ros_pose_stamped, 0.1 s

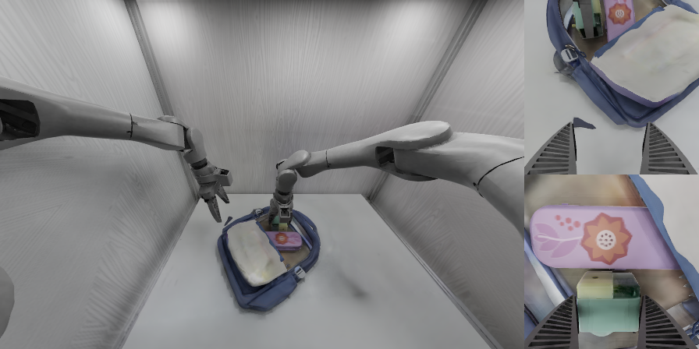R 537 -63 55, 14 0 -99, 0 100 1, 88. L 506 199 180, 1 -19 -98, -99 12 -3, 98. Base. Camera 45 26 675, 83 0 -55, -1 -100 0
right_pose: {position: {x: 0.5367, y: -0.0627, z: 0.0546}, orientation: {x: 0.002, y: 0.998, z: 0.002, w: 0.069}}
right_gripper: {position: 0.0875}
left_pose: {position: {x: 0.5058, y: 0.1992, z: 0.1795}, orientation: {x: 0.658, y: -0.747, z: 0.074, w: 0.058}}
left_gripper: {position: 0.0977}
base: {forward: 0.0000, left: 0.0000, turn_left: 0.000}

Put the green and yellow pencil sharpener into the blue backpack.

right_pose: {position: {x: 0.5365, y: -0.0633, z: 0.0542}, orientation: {x: 0.002, y: 0.998, z: 0.003, w: 0.070}}
right_gripper: {position: 0.0835}
left_pose: {position: {x: 0.5059, y: 0.1991, z: 0.1794}, orientation: {x: 0.658, y: -0.747, z: 0.075, w: 0.058}}
left_gripper: {position: 0.0978}
